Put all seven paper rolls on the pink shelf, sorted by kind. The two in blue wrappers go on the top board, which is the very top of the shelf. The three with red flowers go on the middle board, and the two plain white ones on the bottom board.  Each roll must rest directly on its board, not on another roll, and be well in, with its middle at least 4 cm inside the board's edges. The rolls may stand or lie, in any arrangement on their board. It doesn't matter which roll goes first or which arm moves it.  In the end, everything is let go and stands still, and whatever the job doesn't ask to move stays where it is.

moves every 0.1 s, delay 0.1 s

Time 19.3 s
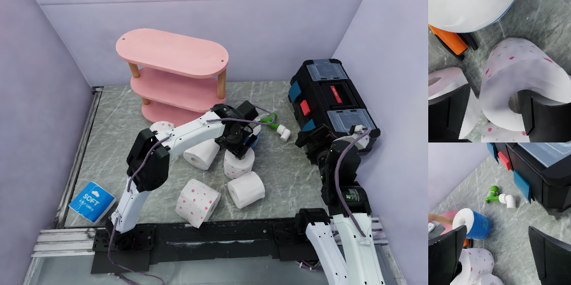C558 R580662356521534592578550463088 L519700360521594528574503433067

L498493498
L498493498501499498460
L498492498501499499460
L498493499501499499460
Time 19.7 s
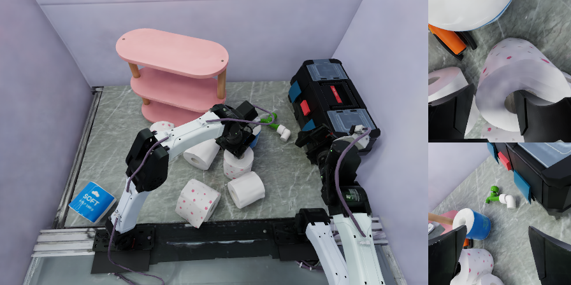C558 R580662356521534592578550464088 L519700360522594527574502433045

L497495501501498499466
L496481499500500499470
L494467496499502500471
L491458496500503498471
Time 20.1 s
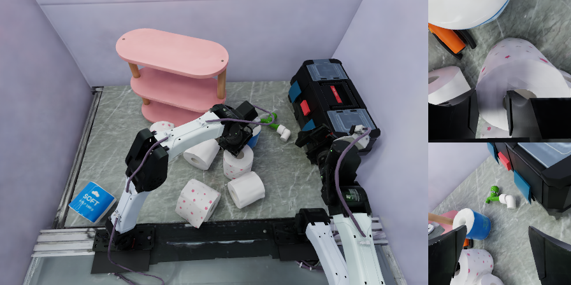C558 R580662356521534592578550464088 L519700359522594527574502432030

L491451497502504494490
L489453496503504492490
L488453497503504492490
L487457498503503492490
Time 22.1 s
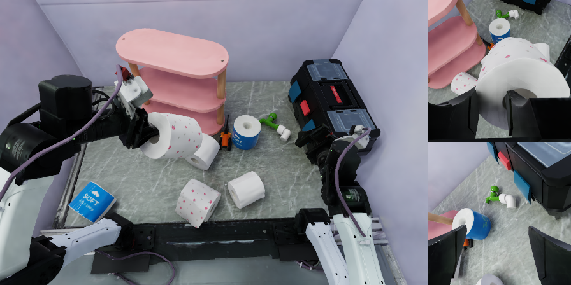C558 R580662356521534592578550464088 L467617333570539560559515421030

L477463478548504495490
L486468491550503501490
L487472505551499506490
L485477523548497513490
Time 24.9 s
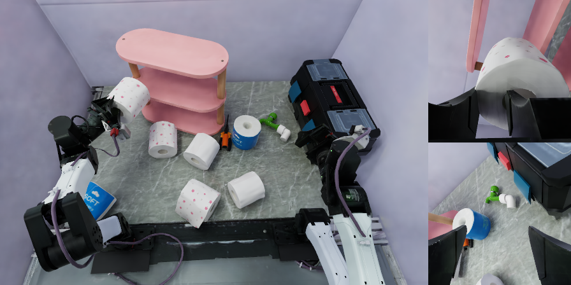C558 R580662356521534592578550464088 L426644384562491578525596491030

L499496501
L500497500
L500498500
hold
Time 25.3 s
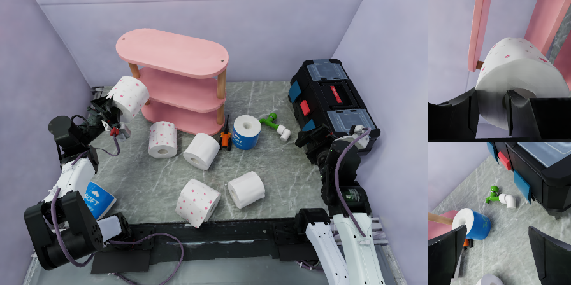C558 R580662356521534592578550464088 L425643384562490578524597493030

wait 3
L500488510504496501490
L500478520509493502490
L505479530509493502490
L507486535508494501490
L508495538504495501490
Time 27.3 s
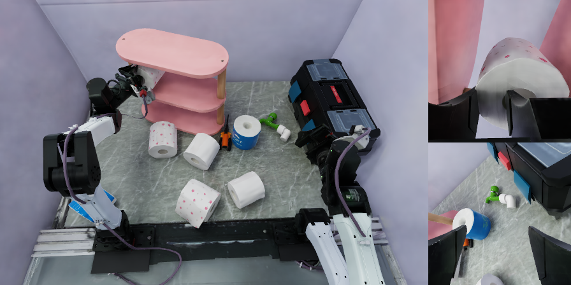C558 R580662356521534592578550464088 L437645423561488578524597496030

L496505501
L496500499
L496501499
L496501499501500501531
L496501499501500501531
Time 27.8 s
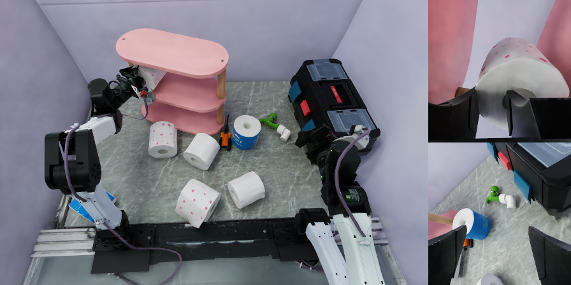C558 R580662356521534592578550464088 L437647423561489579525597495030

L497502499501500500532
L498507499498500500506
L500510492497502499508
L499513484495504499506
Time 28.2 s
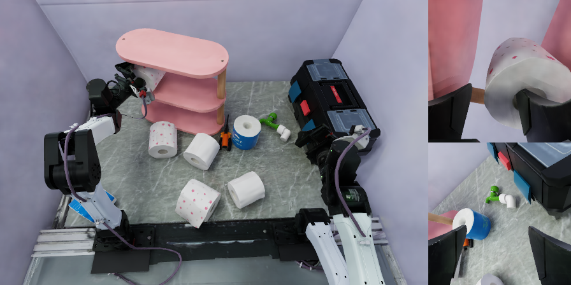C558 R580662356521534592578550464088 L436645423561487578524597498063

L497513477494504499510
L496513472493503498506
L495504467495502498509
L494501465496502498506
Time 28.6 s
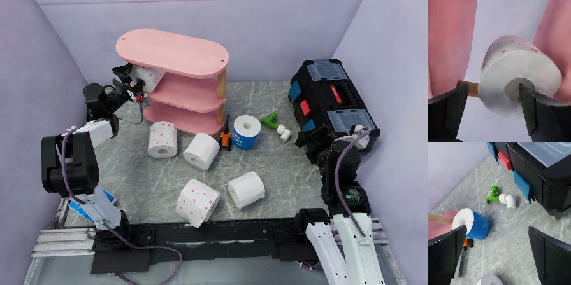C558 R580662356521534592578550464088 L434648419562489578523597495073

L491496468497500499510
L489492473499498499506
L493495482
L498503489497500498500
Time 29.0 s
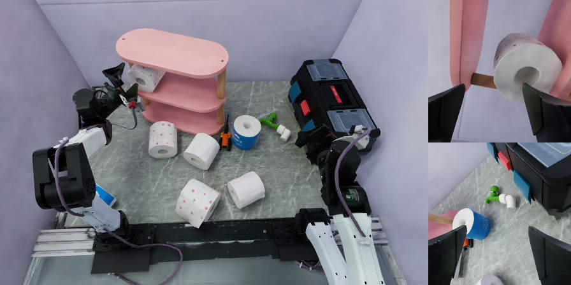C558 R580662356521534592578550464088 L431643411561487578523597499083

L501511494495500498500
L502514495494501498500
L502514495494500498500
L502514495494500498500
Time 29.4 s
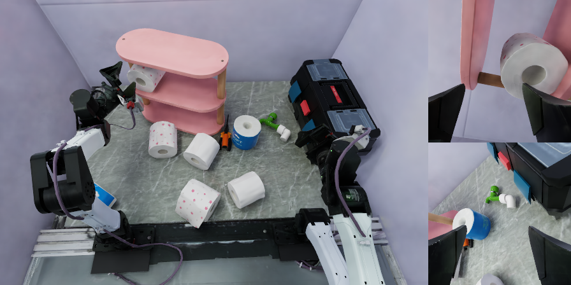C558 R580662356521534592578550464088 L430641410561486578522597501083

L501512496494500498500
L501506497496500498500
L501502498
hold
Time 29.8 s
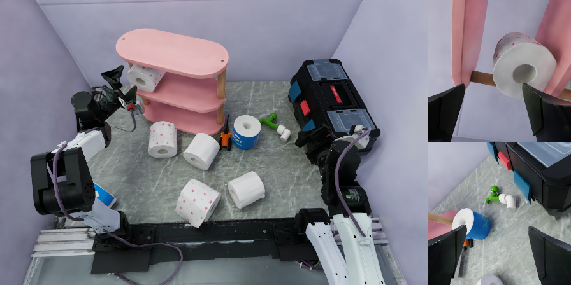C558 R580662356521534592578550464088 L431644409561488579524597497083

hold
hold
hold
hold
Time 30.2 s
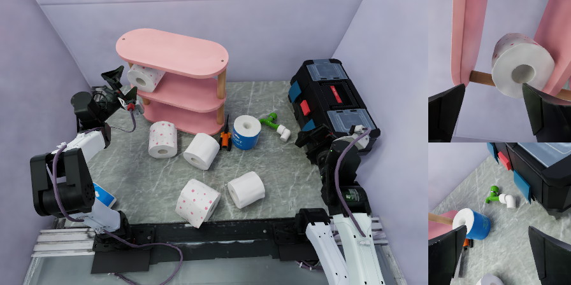C558 R580662356521534592578550464088 L431645408561488579524597495083

hold
R490500500501491494500 L490514497490495494500
R480500500502482488500 L480529492480490488500
R470498497505474482500 L468533482474485483500
R463494495508468478500 L459529476473481481500
R459491491512466475500 L453522468475477480500
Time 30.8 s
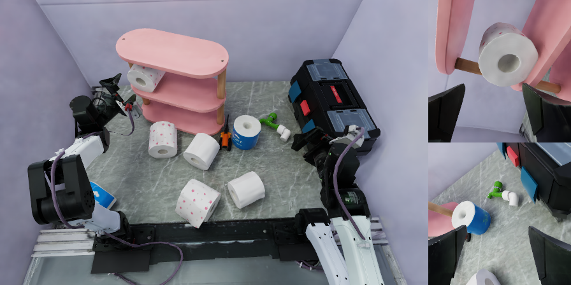C558 R575663356511531594586544475088 L426651404554496584535592482083

R457489489514465473500 L452520463476475479500
R455490487516464472500 L452521459477474478500
R456490486517465472500 L452523457477473477500
R457493485518466472494 L454525456478472476500
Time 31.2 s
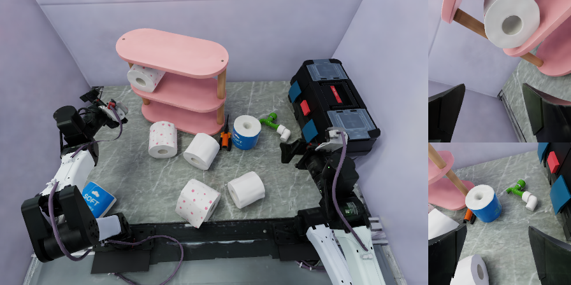C558 R562660352484519597596525511088 L412653392531505595556580478083

R457494483519466473494 L456526455479472475500
R456496481520466473500 L459524453481471476500
R457498480521467473500 L460521453482471476500
R457501478522467474500 L464522451483470477500
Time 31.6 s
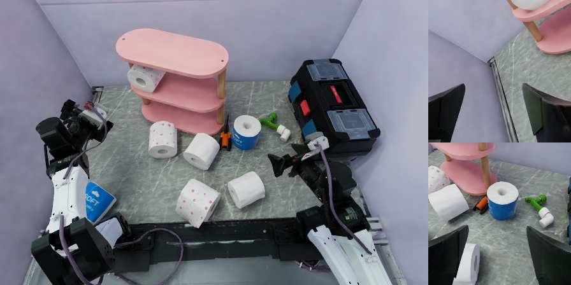C558 R549660347456511589590498544082 L399656377506515599577563486083

R458503477523468474500 L466523450484470477500
R461506477523469475500 L470519452487471479500
R461506477524470476500 L473514454489473481500
R462509478525471476500 L477508460492476485500
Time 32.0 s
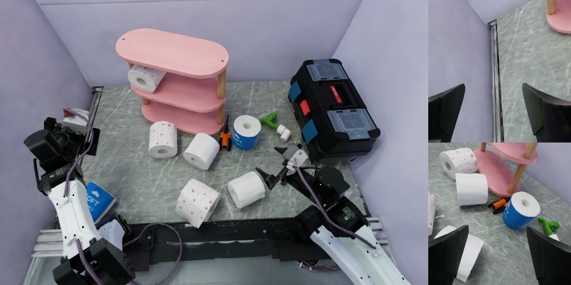C558 R535662339432510572567470568082 L389662361482529594590544504083

R463511480525473477500 L479503464493478487500
R463514480525474478500 L482498471495482491500
R462514479526475479500 L484494476497485493500
R461512476527475481500 L487493485498490497500
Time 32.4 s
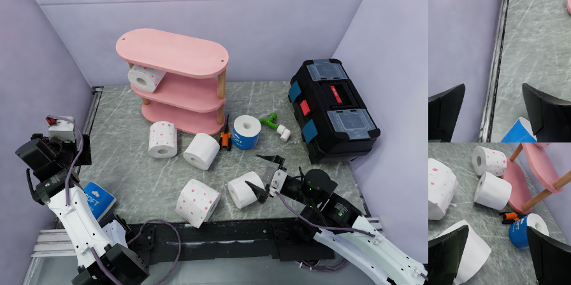C558 R522667330415514551536444575082 L383666350467540585592533521083

R461511475528475482500 L489492491500494499500
R462511476529478484500 L492490498501497501500
R463512477530479485500 L493488501
R465511479529482485500 L495487503502500502500
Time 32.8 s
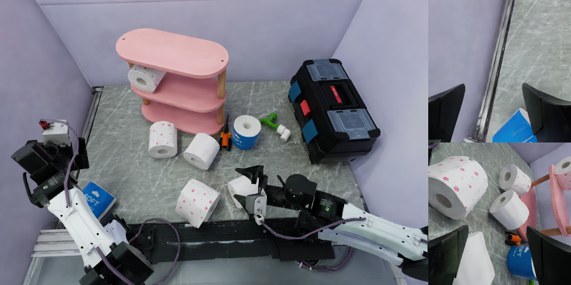C558 R510674319406522528501425566082 L381667346462543582592530527083

R467508481529484486500 L495487503502500503500
R473508486526488487500 L495487503502500503500
R476506489524491489500 L496487503502500503500
R480501494521493492500 L496490503
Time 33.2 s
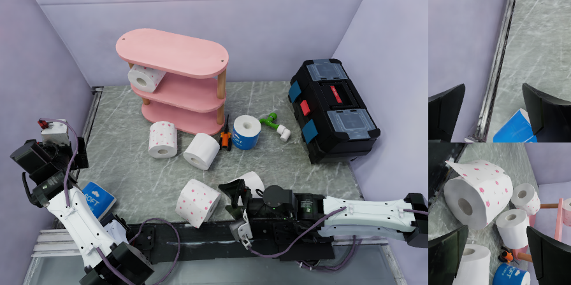C558 R501684309408537515473415545082 L381666346462542582591530527083

R482497497518495494500 L497494502
R486497498513496495500 L498498501
R490500497508497496500 L498500501
R492494498505498499500
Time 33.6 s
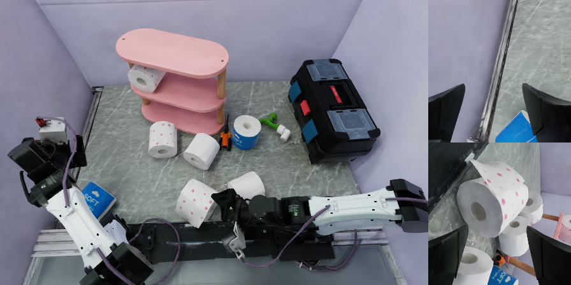C558 R498692307413547515458414530082 L380664346461541583591531527083

R493491499503499501500
R493487501502499503500
R493486501502499503500
R493486501502499503500
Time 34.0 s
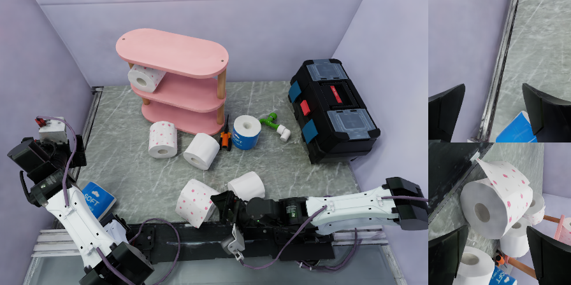C558 R498693306414549515456415528082 L380663346461540583591531528083

R493486500502499503500
R494488500501499503500
R497494500
hold
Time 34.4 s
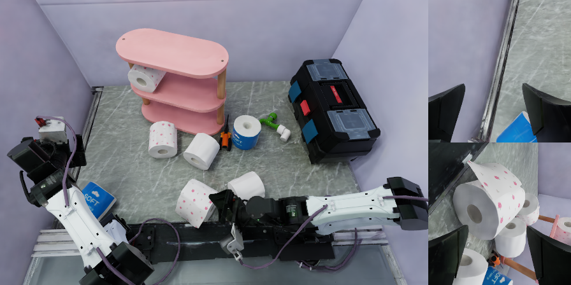C558 R496690306413547515458413527082 L380663346461540583591532528083

hold
hold
R492496500501497503500
R484492501501495506500
R481493504501495507500
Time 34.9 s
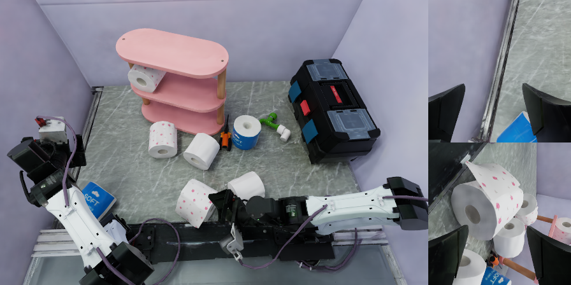C558 R495690306412546514458413526082 L380663346461540583591532528083

R481494509501497506500
R482494510501498506500
R482495510501499505500
R482497510500499505500
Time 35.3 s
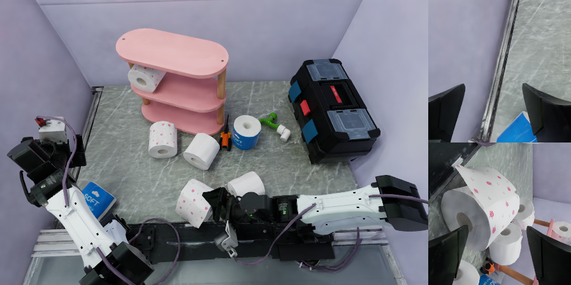C558 R490691308411544513460412524082 L380663346461540583591532528083

R482498511500499505500
R484501511500500504500
R485502510499500503500
R490508509499501500500
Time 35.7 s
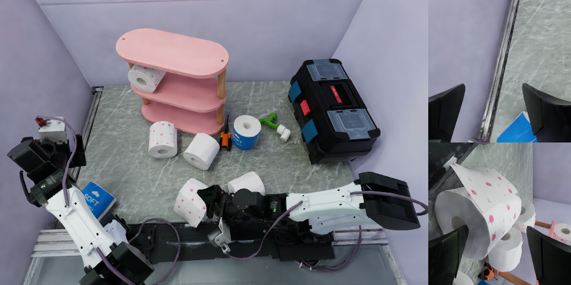C558 R486693311411544513460411524082 L380663346461540583591532528083

R496514509498502497500
R499512507498501498500
R499508505
R498502504
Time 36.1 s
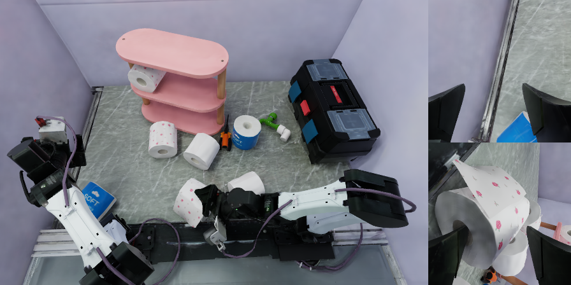C558 R484697313413546514458413525082 L380663346461540583591532528083

R499500502
hold
R501499501
R502499501499500500460
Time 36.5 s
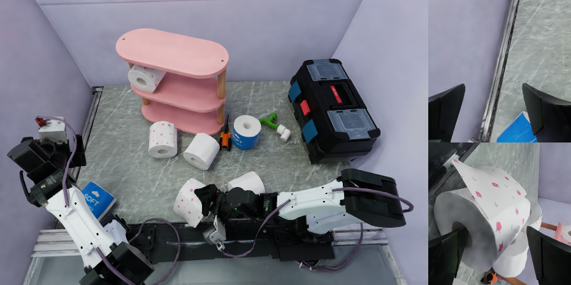C558 R484698313412546514458413525082 L380663346461540583591532528083

R502499501500501500460
R503499501500501500460
R509511499498501496460
R514513498496501490460
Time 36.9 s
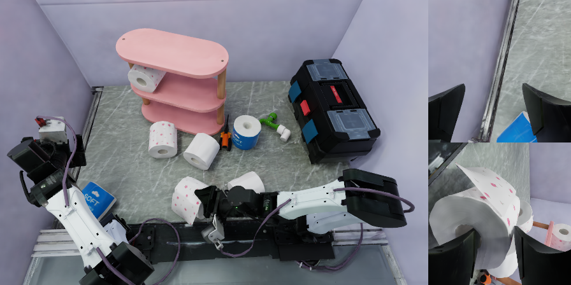C558 R482693314410540514463410523043 L380663346461540583591532528083

R518514497495501484460
R513494498497501489462
R508477500499501495463
R506472503501501502465
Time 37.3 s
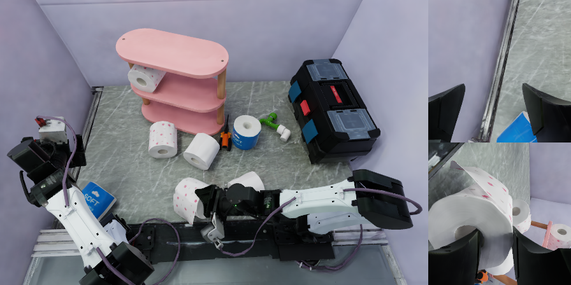C558 R482690314411544514460411523035 L380663346461540583591532528083

R502468506503502508466
R499466509506503513467
R496464512508504515467
R493447520513509523490
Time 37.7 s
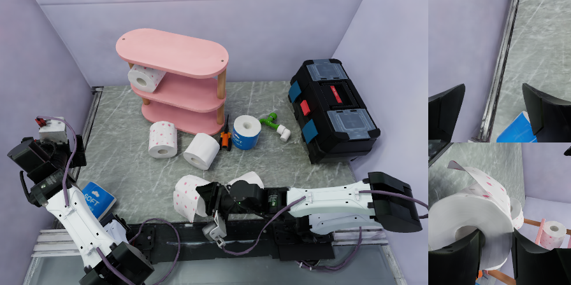C558 R482683314409539515464409522033 L380663346461540583591532528083

R492431526517514529490
R493425533518521531490
R493426536517526530490
R489432538512530527490
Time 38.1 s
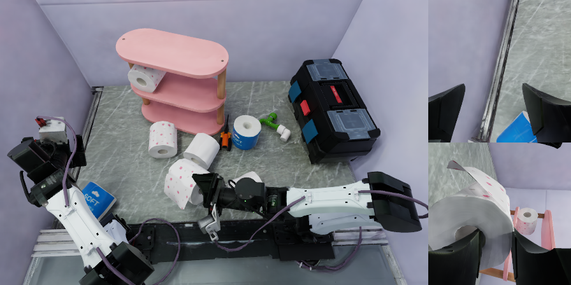C558 R479668321406517529486402513033 L380663346461540583591532528083

R484431538508532526490
R480428538505534528490
R480431538503535528490
R482442539500536527490
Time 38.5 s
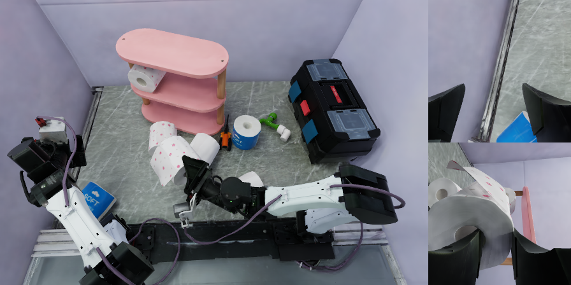C558 R470653331415497553506400505033 L380663346461540583591532528083

R484452541498536526490
R488461541496535526490
R490469539496534526490
R494477538495533525490
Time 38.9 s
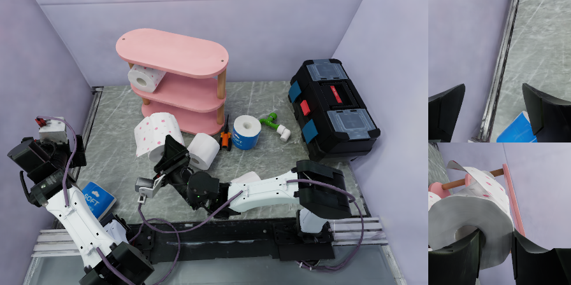C558 R460640343439482577529404500033 L380663346461540583591532528083

R497483539494533525490
R501489541494531525490
R503493541494530524490
R504499539495526522490
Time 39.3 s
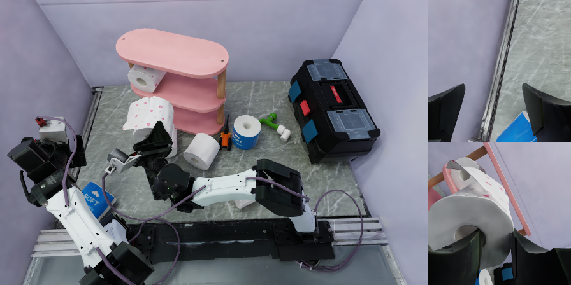C558 R454636354470475592550414493033 L380663346461540583591532528083

R503502537496524519490
R504505532497519515490
R504506529497516512490
R506506524498512507490
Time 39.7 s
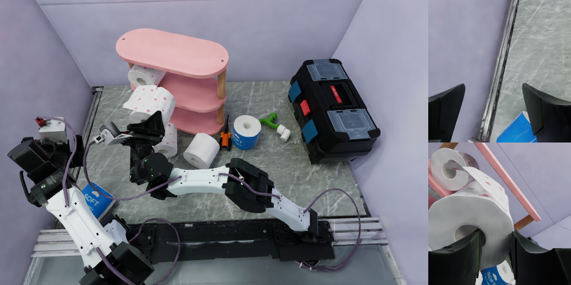C558 R454637366497475597565426483033 L380663346461540583591532528083

R505504520499510505490
R501505516500506501490
R497507512501503499490
R496506508500501496490
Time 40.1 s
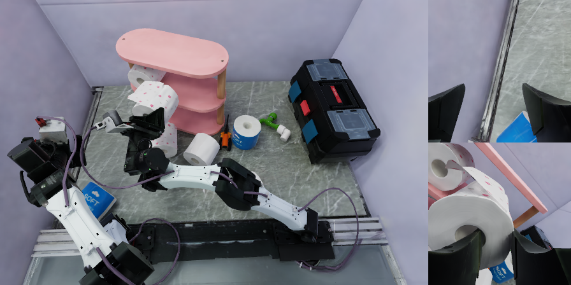C558 R455639371509477597569432477033 L380663346461540583591532528083

R496503505501500496490
R498498504501500496490
R498496504501500497490
R498497504501499497490
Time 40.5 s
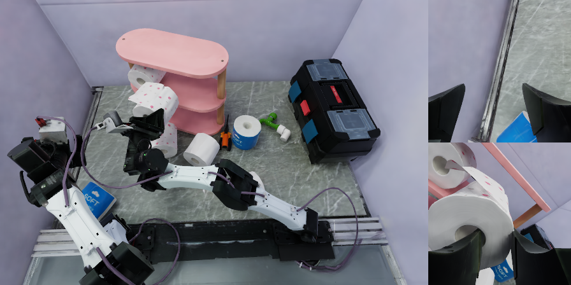C558 R454641372510477597569431476033 L380663346461540583591532528083

R498498504501499496490
R498499504501499496490
R497499504501499496490
R497499503501499496490
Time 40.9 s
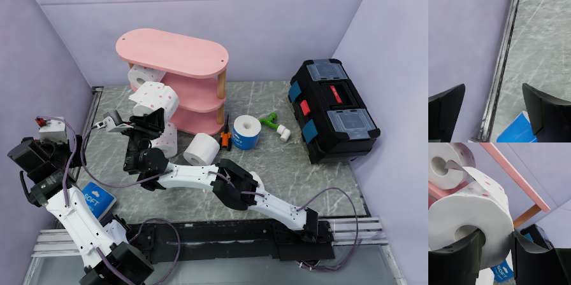C558 R455641372511477597569431476033 L380663346461540583591532528083

R497499501501499497490
R497498500
R497499499
R498499499
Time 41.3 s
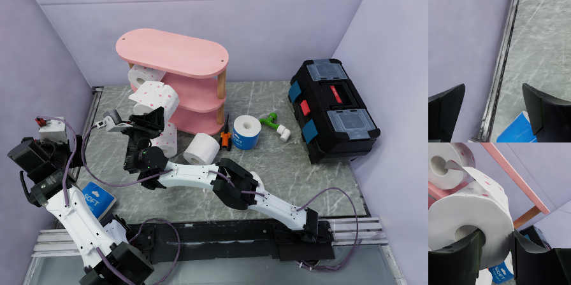C558 R454641373510476597567430476033 L380663346461540583591532528083

hold
hold
hold
hold
